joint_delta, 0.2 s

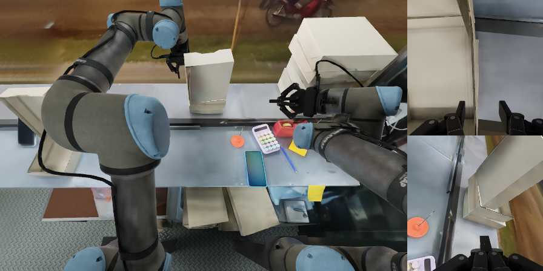R joints -92 -95 -127 -8 134 -93, 528 -266 227, 48 70 -53, 74 0 68, 0. L joints -95 -132 -53 -85 87 169, 754 91 159, -4 -4 -100, -10 99 -3, 50. Camera 89 -3 737, 49 1 -87, 0 -100 -1

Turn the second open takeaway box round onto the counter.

R485511505448513488501 L489423640374505473505
